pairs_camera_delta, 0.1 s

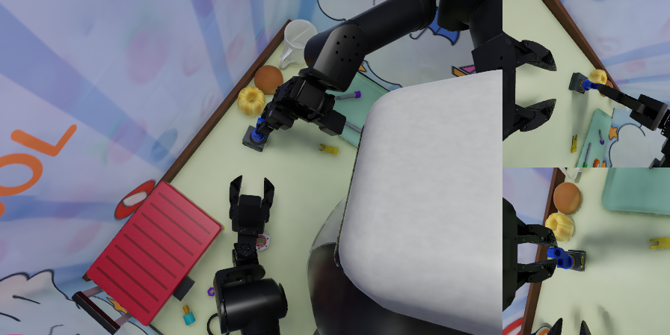R 30 -127 810, -33 7 94, -33 92 -18, 25. L 5 32 803, 8 -68 73, 100 10 -2, 60. Camera 871, 0 -21 -98

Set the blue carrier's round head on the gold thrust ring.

R: position x=+0 y=+0 z=+0 rotation rx=+0.0 ry=+0.1 rz=+0.0 grip=-10 | L: rotation rx=+0.0 ry=+0.1 rz=-0.1 grip=+1
